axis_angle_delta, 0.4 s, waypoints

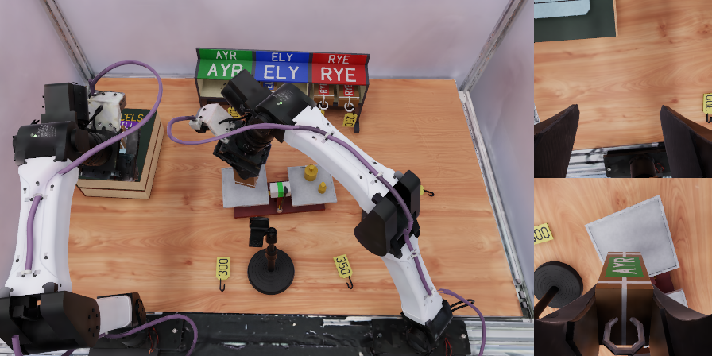R 312 74 199, 11 47 -88, 97 -25 -1, 36. L 268 329 247, 51 -5 -86, -12 -99 -1, 74. Camera -164 16 965, 50 1 -86, 2 -100 0

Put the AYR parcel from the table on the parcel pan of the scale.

right position: 0.3 1.1 -3.2; rotation: 0.00 -0.05 1.00 5.7; gripper: 2.3
left position: 0.0 0.0 0.0; gripper: 7.4
